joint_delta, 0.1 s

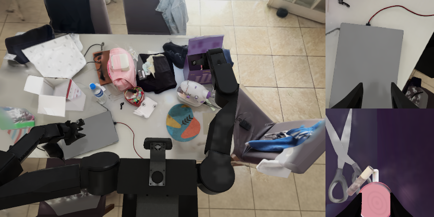R joints -80 15 101 -20 0 59 -12, 662 -271 106, 28 9 -95, 94 15 30, 35. L joints 33 -112 -64 119 60 -39 -19, 195 396 211, 21 -38 -90, -87 -49 1, 34. Camera 2 -17 1172, 32 0 -95, 2 -100 0

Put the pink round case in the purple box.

R522479513539513487471496 L500500500500500500500501
